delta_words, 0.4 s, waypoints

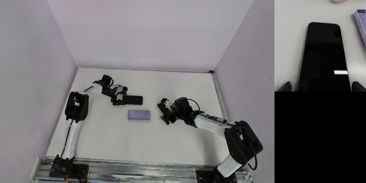R 182 912 462, -45 75 48, -71 3 -70, 94. L -97 977 607, 80 59 -5, -2 -6 -100, 88. Camera 992, 0 83 56, 100 0 0

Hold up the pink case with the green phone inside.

R right 26 down 17 away 5 tipaway 1 cw 16 tipleft 3 open 1 L right 10 up 49 near 6 tipaway 1 tipleft 5 open 2
